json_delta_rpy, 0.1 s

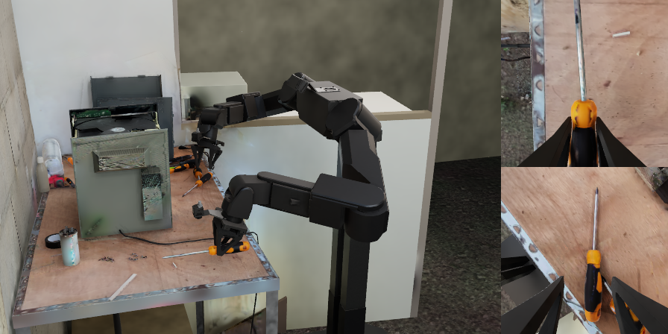R 458 -248 73, 26 34 -90, 77 -64 -2, 48. L 545 354 64, 35 -3 -94, -2 -100 3, 25. Base. Camera 847 1682 783, -26 -90 -34, -96 28 0

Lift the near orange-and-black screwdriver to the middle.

{"right": {"position": {"x": 0.5, "y": -1.0, "z": -0.8}, "rotation": {"roll": -0.3, "pitch": -0.1, "yaw": -0.1}, "grip": 0.49}, "left": {"position": {"x": 1.4, "y": 1.1, "z": -1.9}, "rotation": {"roll": -0.1, "pitch": 0.0, "yaw": -0.1}, "grip": 0.00}}
